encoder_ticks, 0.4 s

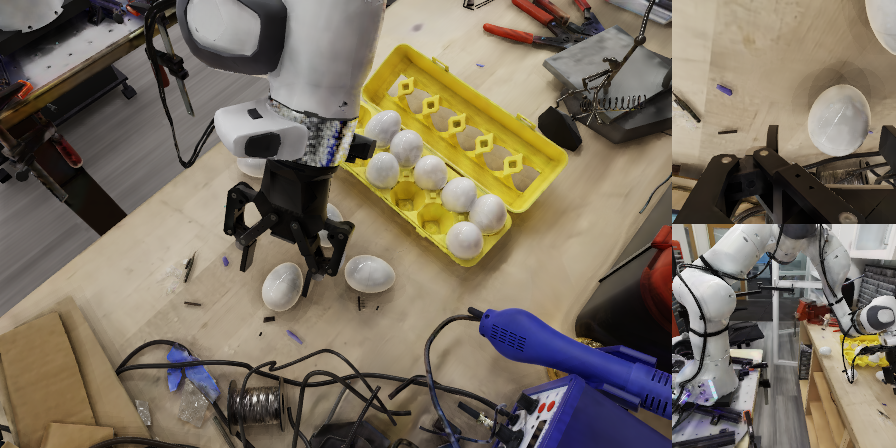R joints 41 50 -42 -108 -8 153 89, 667 -62 40, 17 -53 -83, 94 34 -3, 75. Camera 843 -155 554, -30 34 -89, 74 67 1
2520,2612,1570,822,1957,3788,3062,75

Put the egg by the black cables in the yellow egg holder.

2497,2641,1587,844,1969,3814,3064,76
